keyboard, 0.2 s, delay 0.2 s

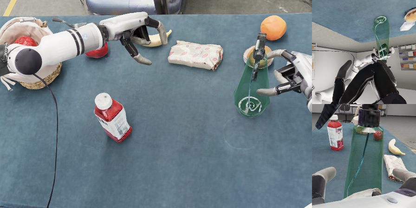R 163 719 491, -94 22 27, 27 -6 96, 87, tips -9 76 135, -20 152 147, -25 71 85, -41 83 72, -57 78 64. L -93 640 529, 75 44 -49, 56 -5 82, 56, tips 32 87 123, 55 134 139, 39 76 68, 54 84 58, 67 81 46. Camera 885, -12 85 51, 99 14 0

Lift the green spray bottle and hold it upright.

R> x43 thumb 1 14 -10 index 0 -16 1 L> x2
